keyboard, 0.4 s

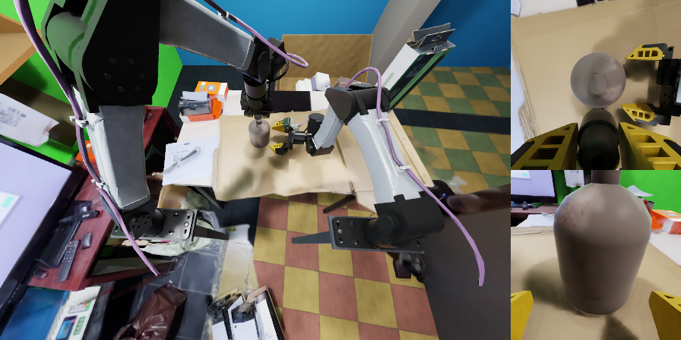R 67 580 432, -98 13 16, 16 -2 99, 93. L -1 431 419, 3 96 29, 99 0 -11, 29. Camera 640, -2 91 42, 100 2 0

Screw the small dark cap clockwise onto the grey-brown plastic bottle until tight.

R> a19 f5 w3 L> x29
